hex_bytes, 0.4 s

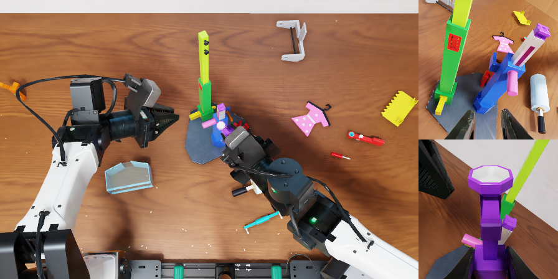R 42 672 250, -55 26 79, 72 -32 61, 22. L -84 709 307, 84 41 36, 51 -33 -79, 20. Camera 909, 0 94 33, 100 0 0

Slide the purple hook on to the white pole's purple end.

81287B8A46B97F3ABCFFF800808800800800800CA4
